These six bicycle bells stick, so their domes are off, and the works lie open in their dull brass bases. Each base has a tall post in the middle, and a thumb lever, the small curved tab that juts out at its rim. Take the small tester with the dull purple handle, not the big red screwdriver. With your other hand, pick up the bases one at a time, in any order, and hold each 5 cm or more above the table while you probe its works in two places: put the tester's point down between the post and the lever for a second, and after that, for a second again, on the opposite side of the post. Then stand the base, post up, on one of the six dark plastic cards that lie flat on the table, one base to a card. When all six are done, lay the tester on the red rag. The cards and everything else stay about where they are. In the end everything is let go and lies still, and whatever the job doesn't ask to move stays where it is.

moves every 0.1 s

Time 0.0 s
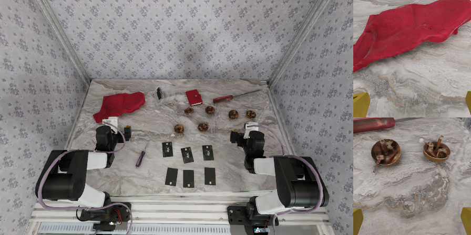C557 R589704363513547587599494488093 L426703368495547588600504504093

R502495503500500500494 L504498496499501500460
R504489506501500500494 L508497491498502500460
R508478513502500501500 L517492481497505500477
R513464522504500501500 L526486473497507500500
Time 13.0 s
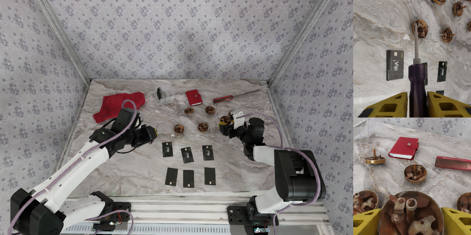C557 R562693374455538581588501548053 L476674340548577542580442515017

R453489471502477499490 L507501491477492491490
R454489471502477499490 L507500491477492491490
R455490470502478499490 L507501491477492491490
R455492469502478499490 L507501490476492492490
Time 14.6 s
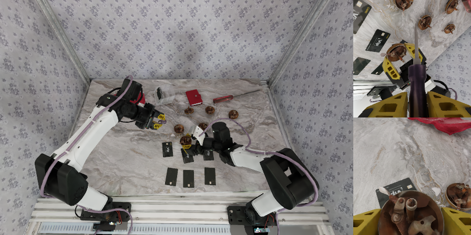C557 R511694345414541530533501594053 L487661349568572513543446572017

R494491496502493502490 L507494493464489489490
R495489498502495502490 L506494493463489490490
R496490498502495502490 L507494492462490490490
R496490498502495502490 L506494492462490490490
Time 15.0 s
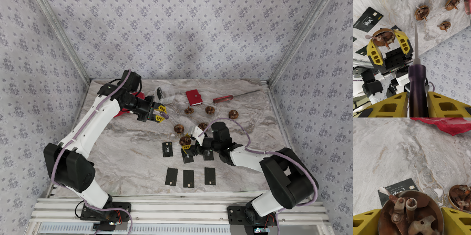C557 R510694344413541528531501595053 L489656354575566505530460587017

R496491498501496502490 L507498487462491491490
R498494498501497501490 L508502483463493492490
R500497498 L511507477467496494490
R501498499 L513510475472499496490
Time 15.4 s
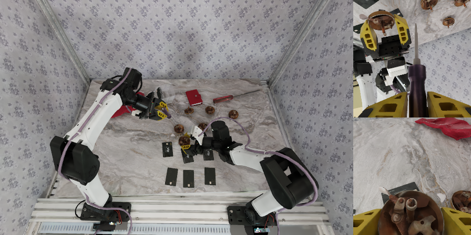C557 R509692344411539524527500596053 L492654355580560497519479596017

R500498500 L513511474476501498490
R500497501 L510512477479501499490
R500497501 L510513477481502500490
R500497501 L509514477483503501490
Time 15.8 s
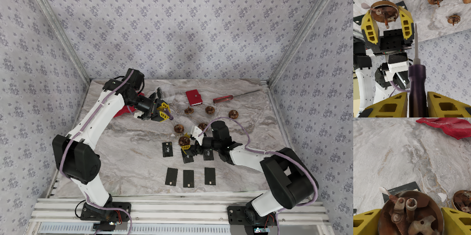C557 R509692344411540524526501596053 L494654354581558493519485597017

R500497501 L509515477483503501490
R500497501 L510516477484504501490
R500497501 L510516477484504502490
R500497501 L508516478484503502490
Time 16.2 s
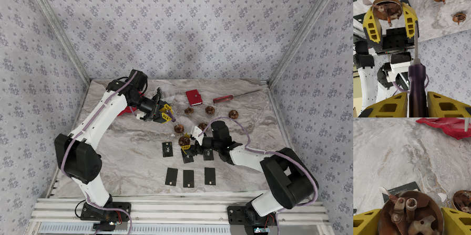C557 R509692344411539524526501596053 L496655352581558490522486597017

R500497501 L506514480484503502490
R500498501 L503513481485502502490
L502512482485501501490
L502510482486501501490
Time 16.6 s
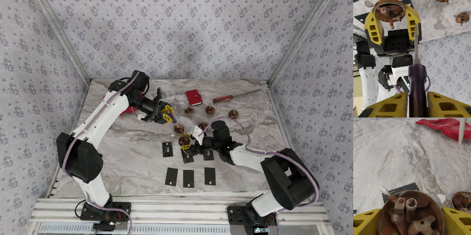C557 R509692344411539524526500596053 L497656352581558488522488597017

L502510482486501501490
L501510483487501502490
L500510486489501502490
L499508490492500502490
